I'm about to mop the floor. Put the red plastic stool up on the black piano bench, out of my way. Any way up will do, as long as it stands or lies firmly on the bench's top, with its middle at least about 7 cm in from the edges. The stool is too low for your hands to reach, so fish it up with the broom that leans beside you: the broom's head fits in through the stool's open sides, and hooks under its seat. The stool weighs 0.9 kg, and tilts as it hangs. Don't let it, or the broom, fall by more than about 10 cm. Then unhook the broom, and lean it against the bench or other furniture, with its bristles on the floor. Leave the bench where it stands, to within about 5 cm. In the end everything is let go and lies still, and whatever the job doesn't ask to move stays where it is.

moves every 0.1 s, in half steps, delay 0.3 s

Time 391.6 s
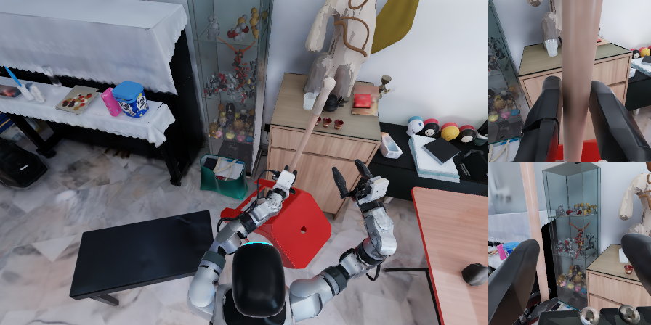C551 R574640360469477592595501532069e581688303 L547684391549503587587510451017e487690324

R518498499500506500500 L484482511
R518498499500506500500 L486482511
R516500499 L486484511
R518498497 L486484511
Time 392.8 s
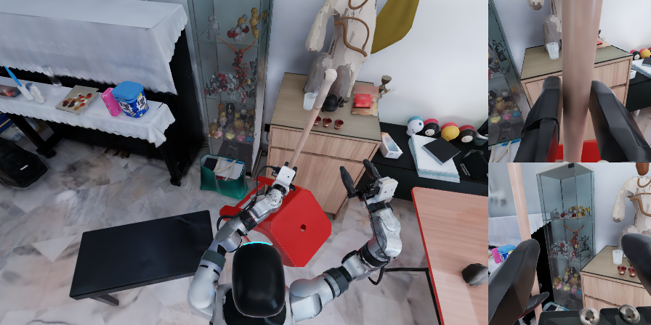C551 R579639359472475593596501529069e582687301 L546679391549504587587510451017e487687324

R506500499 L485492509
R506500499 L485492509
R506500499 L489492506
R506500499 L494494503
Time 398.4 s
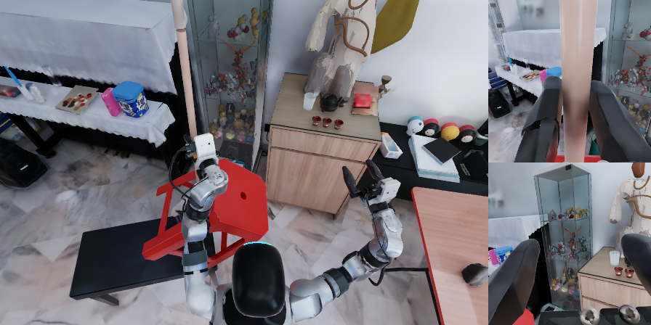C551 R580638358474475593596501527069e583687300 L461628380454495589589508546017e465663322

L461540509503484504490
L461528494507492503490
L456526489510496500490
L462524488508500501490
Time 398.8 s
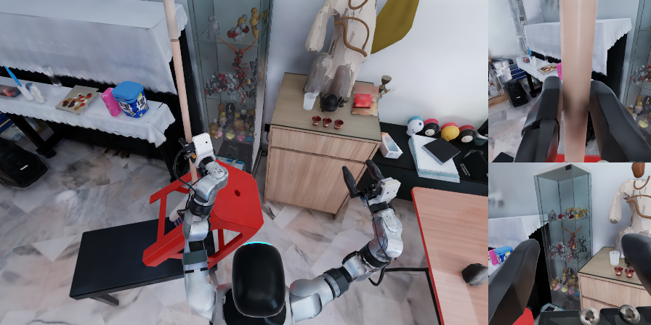C551 R580638358474475593596501527069e583687300 L454638386441498581580510559017e463668324

L457514499
L440508508
L436504507
L436502507
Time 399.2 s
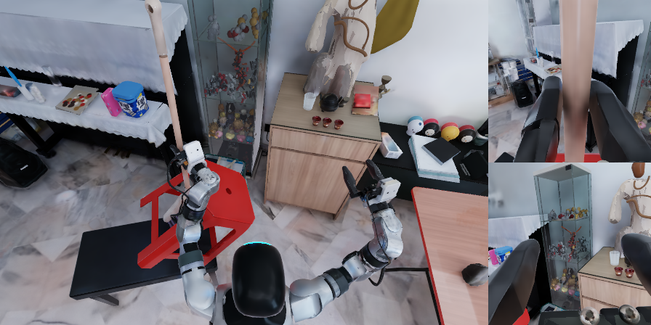C551 R580638358474475593596501527069e583687300 L446643385439494579579507561017e457675325

L440502508
L440504508
L452506506
L460508505
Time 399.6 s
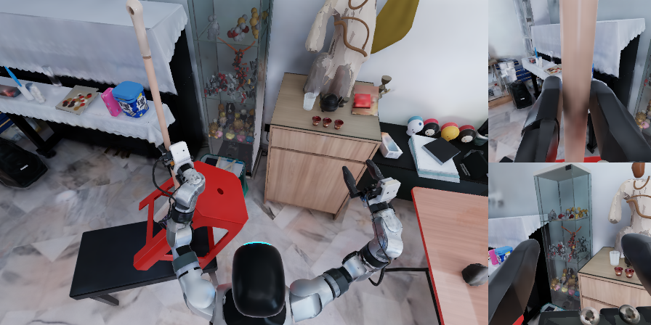C551 R580638358474475593596501527069e583687300 L435644386440494580580507560017e450676322

L466510504
L468510503
L472510503
L476510504
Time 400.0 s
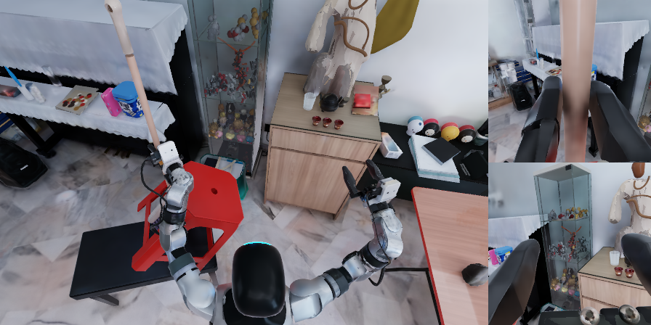C551 R580638358474475593596501527069e583687300 L427644387440494580580506560017e446676320

L480512503
L482512503
L482512501
L482512503
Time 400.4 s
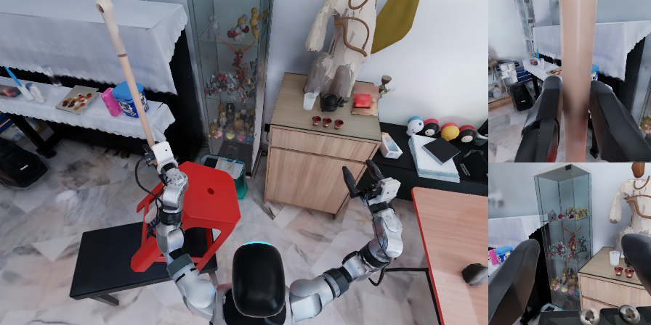C551 R580638358474475593596501527069e583687300 L424644387440493580580506560017e445676319

L482512503
L486512502
L490512502
L492512501
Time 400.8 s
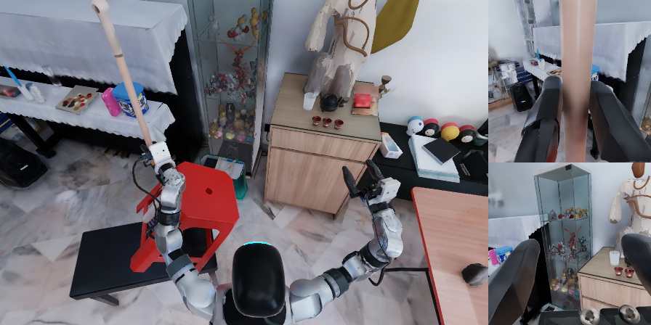C551 R580638358474475593596501527069e583687300 L422644387440493580580506560017e444676318

L492512501
L492512501
L494512503
L496510503
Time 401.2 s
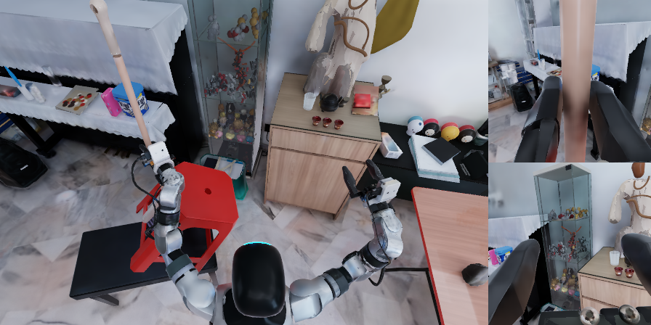C551 R580638358474475593596501527069e583687300 L421644387440493580580506560017e444676318

L498510502
L500510502
L500508502
L500506502
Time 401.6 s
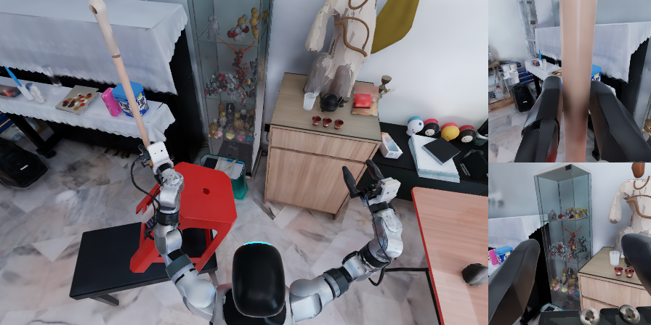C551 R580638358474475593596501527069e583687300 L420644387439492579579506561017e443676318

hold
hold
L473502496
L442504492
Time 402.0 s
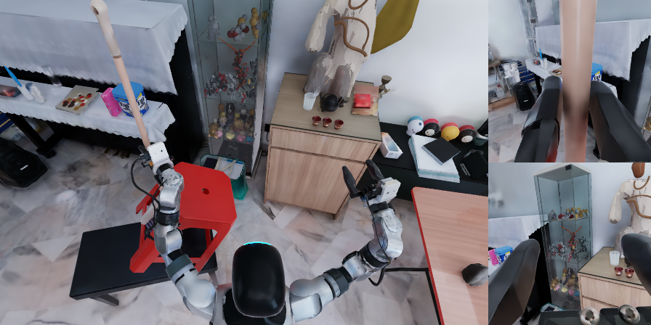C551 R580638358474475593596501527069e583687300 L420645387439493579579507561017e443676318

L441502490
L439506490
L436512493
L425516488
L425518486
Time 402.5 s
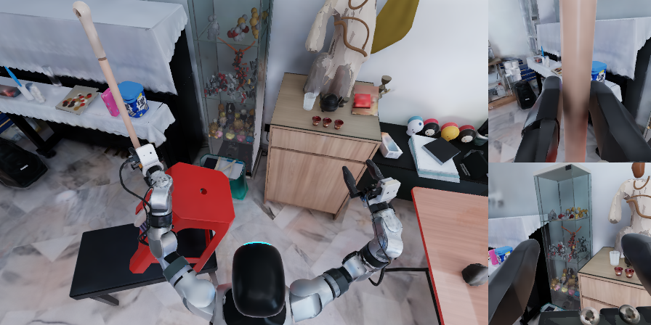C551 R580638358474475593596501527069e583687300 L412646386440495580579506561017e440676315

L431518489
L434518491
L436520480507498503490
L436522468511496504490
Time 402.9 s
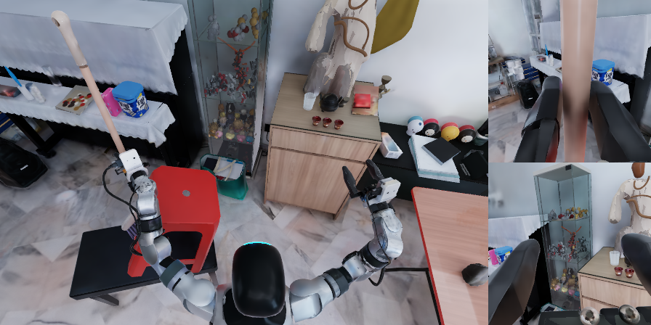C551 R580638358474475593596501527069e583687300 L398650383439495579578507562017e436677311

L443520463512496502490
L451512464518498501490
L456508467520500501490
L453502463523498502490
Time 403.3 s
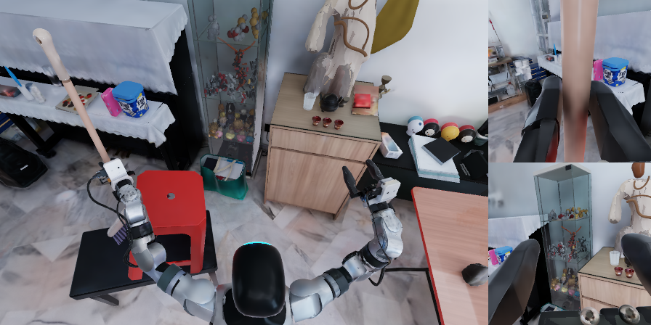C551 R580638358474475593596501527069e583687300 L384656378435494576575508565017e432680306

L448502458525496502490
L443504453525492506490
L445500450525492506490
L445498448528490508490
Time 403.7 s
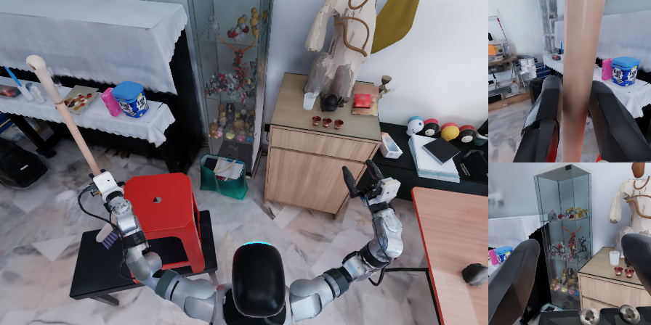C551 R580638358474475593596501527069e583687300 L375664373433492574574505567018e429684302

L451496451528492510490
L456494455526492510490
L465490461520492509490
L475500470512494508490
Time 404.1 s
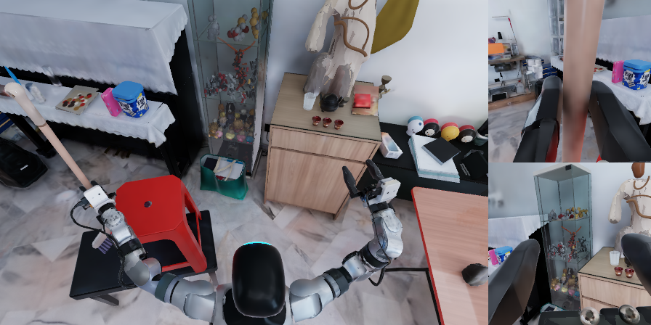C551 R580638358474475593596501527069e583687300 L366672366430487570570500571018e428688300

L484508476505496507490
L488510480503496506490
L493510483
L494506487
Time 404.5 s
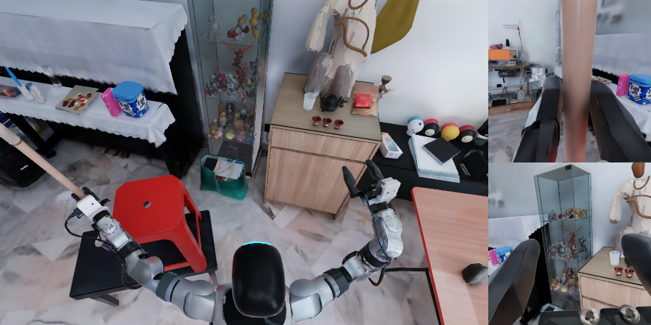C551 R580638358474475593596501527069e583687300 L360674361428479566568494573017e429690301

L496500490
L496496490505500505490
L496498488
L496498488
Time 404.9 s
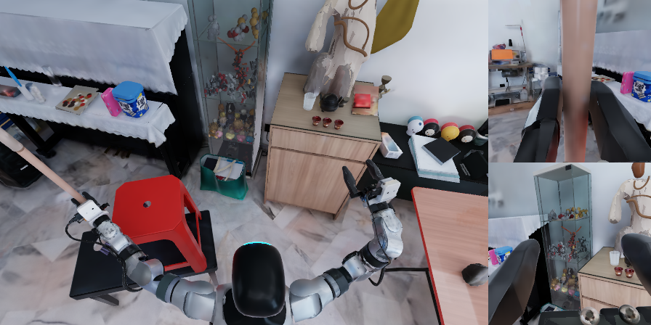C551 R580638358474475593596501527069e583687300 L359678360427479565568495574017e429692300

L496498488
L496496490
L496494490
L497492492
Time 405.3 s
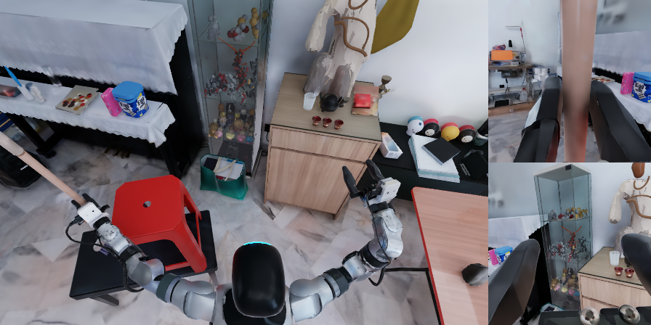C551 R580638358474475593596501527069e583687300 L359679359428478565568495573017e429693301

L497490494
L499490494
L499490494
L499492496
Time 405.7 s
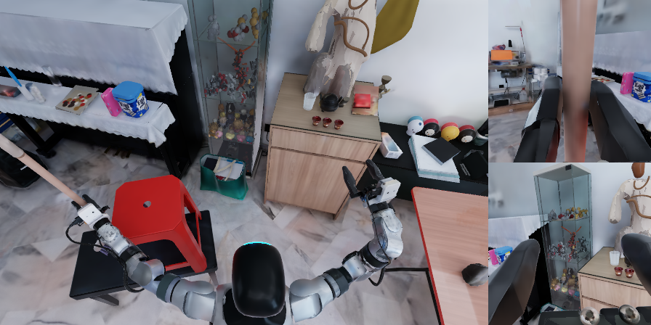C551 R580638358474475593596501527069e583687300 L358680358428478565568495573017e429693301

L499488496
L497494494
hold
hold
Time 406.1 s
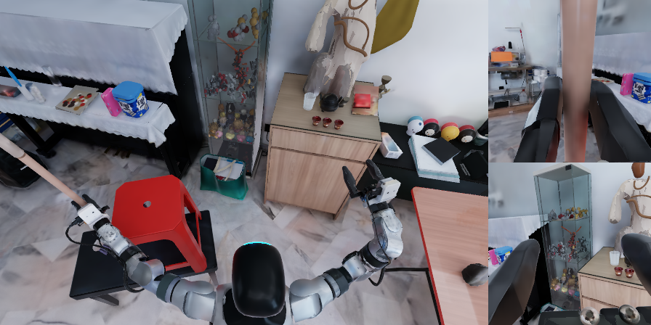C551 R580638358474475593596501527069e583687300 L359679358428477565568495573017e429693301

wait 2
L498520478494494501490
L499542458488488500490
L503542459488488500490
L504520461496486501490
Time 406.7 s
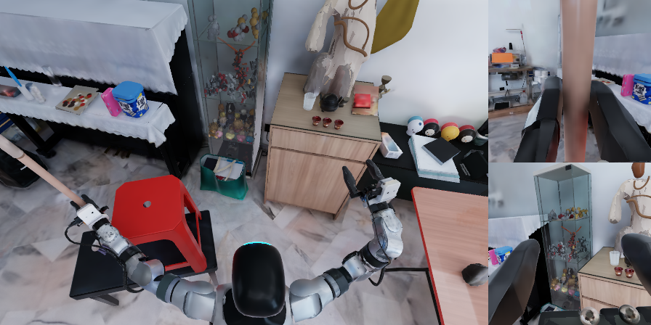C551 R580638358474475593596501527069e583687300 L358680357428476565567496574017e429694299

L496504454497480505490
L490500455493482507490
L488494464495482507490
L484488464497482509490
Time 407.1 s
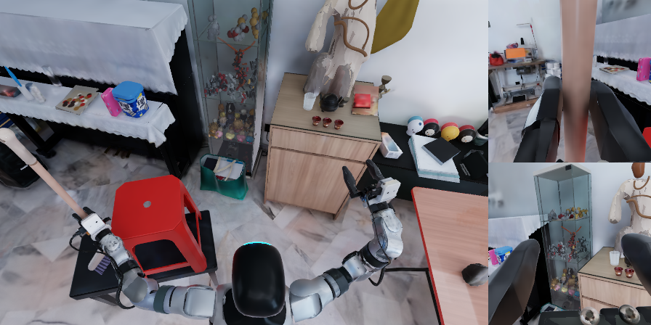C551 R580638358474475593596501527069e583687300 L358689349422482560561506579017e426697289

L482488465495480509490
L485490472495484509490
L484490478495486509490
L483492481495488509490
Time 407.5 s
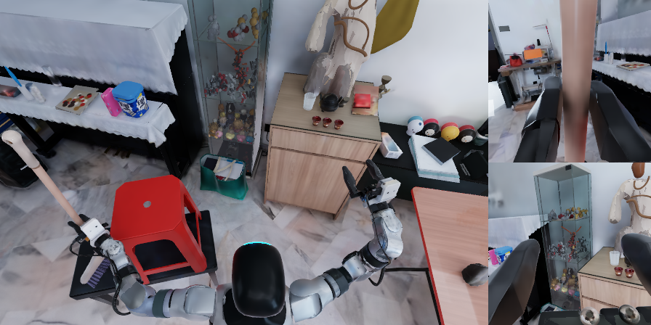C551 R580638358474475593596501527069e583687300 L356689343417482553552511585017e425697285

L482496479493488509490
L485498480493488509490
L485502482495488507490
L485500482497488507490
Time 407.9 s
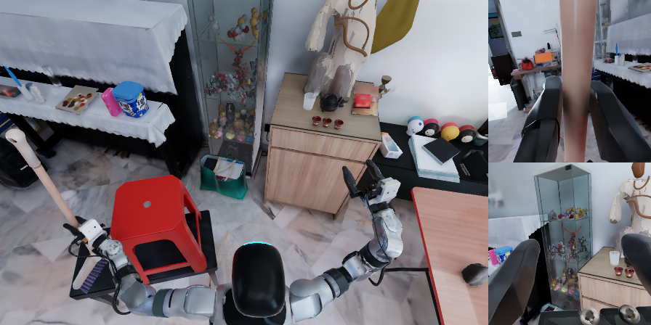C551 R580638358474475593596501527069e583687300 L354688341415479548546514588017e425697286

L485502482495488507490
L489504486495492505490
L492504489494494503490
L495504493
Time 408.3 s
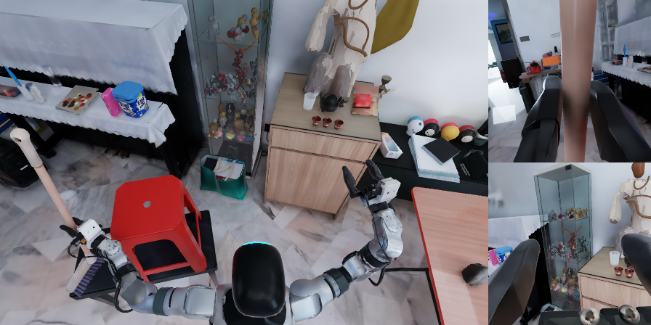C551 R580638358474475593596501527069e583687300 L353687339413476544541516590017e426697287

L495506493
L494504491
L494504491
L497504492
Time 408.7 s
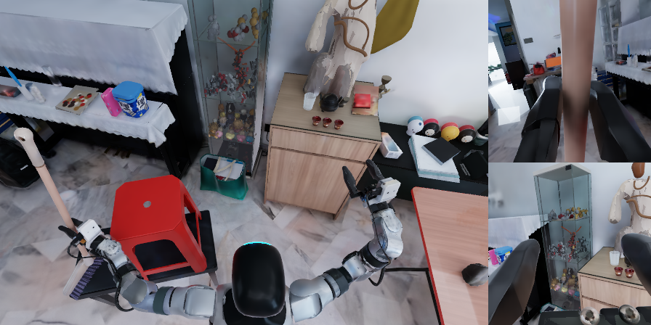C551 R580638358474475593596501527069e583687300 L352687339413475543539518590017e426697288

L497502494
hold
hold
hold
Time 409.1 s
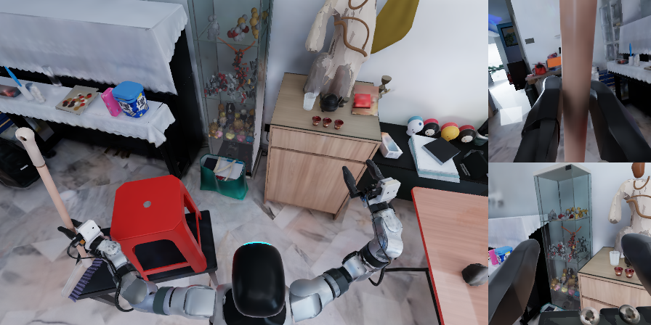C551 R581638358474475593596501527069e583687300 L351687338413475542538519590017e426697288

L501492504500502502490e500498502
L505466517497506507490e499490506
L511430531494510513490e498476512
L516390536489510520490e498462514
L519360527486508527490e498450514
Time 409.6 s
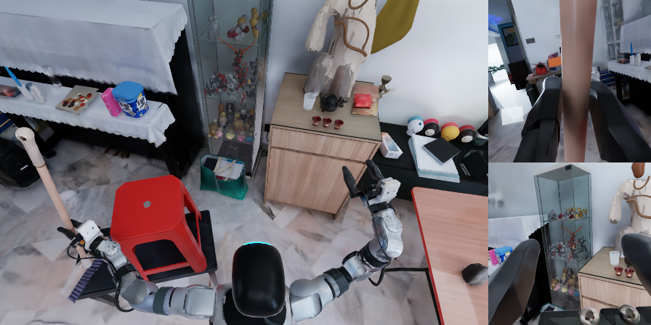C551 R581638358474475593596501527069e583687300 L351687338413475542538519590017e426696288

L515344508482504527490e500442510
L511340480482496525490e501438504
L503344447485488519490e503436495
L496360417488480512490e506440485
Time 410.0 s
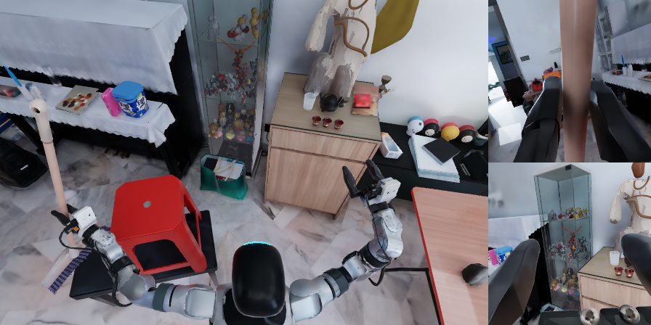C551 R581638358474475593596501527069e583687300 L354667344419467549541529587017e426690290

L492380390491474506490e507444479
L487406372494472499490e508454472
L486432368497472492490e507462470
L488456378502478489490e508472472
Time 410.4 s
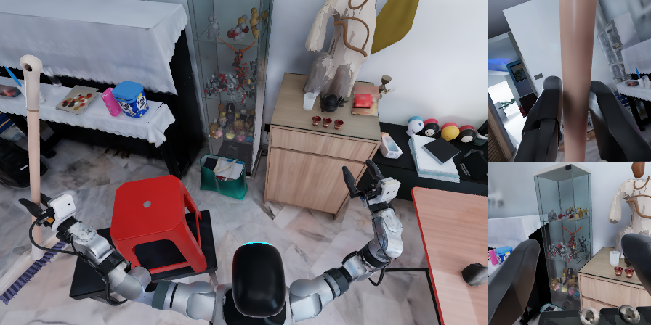C551 R581638358474475593596501527069e583687300 L355638333420461545531537587017e426679289

L490482406498480488490e504482477
L493498448494488491490e502494489
L499500482e498502500
L504494497
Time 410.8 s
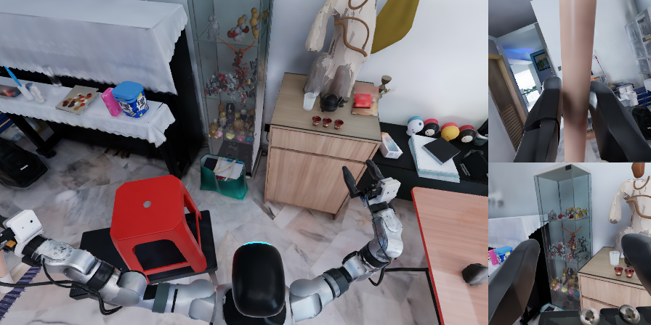C551 R581638358474475593596501527069e583687300 L352625308412464530518534592017e428671284

L505496505
L504498510
L506496509
L506494511495502505490
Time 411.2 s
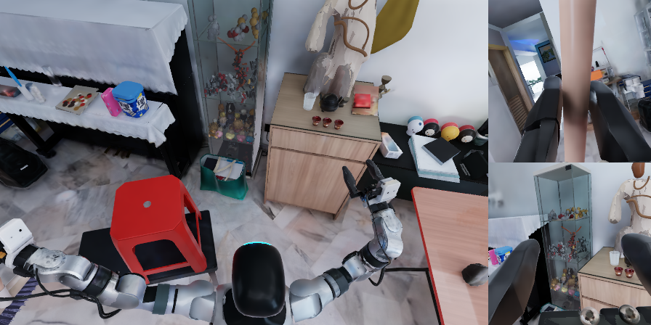C551 R581638358474475593596501527069e583687300 L351625303410467527516533593017e428670282

L506494509
L503498508
L503498506
hold
